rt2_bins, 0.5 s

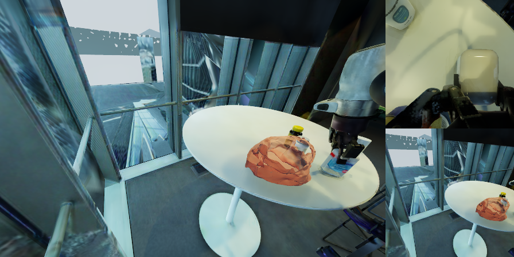R 400 -135 76, -20 -10 -97, -57 82 3, 41. Camera 381 499 383, 73 -47 -49, -53 -85 2

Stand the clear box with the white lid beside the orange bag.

0 128 128 125 127 129 129 250
